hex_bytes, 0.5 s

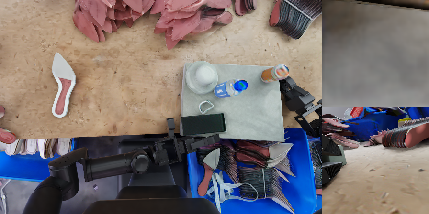R 534 737 136, -46 27 85, 2 95 -30, 11. L 259 745 -107, 97 7 25, 7 -100 1, 46. Camera 767, 5 100 2, 100 -5 0

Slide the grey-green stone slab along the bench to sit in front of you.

7B780581E7F78007FCE137FE7EF7F28057FD7FABCB
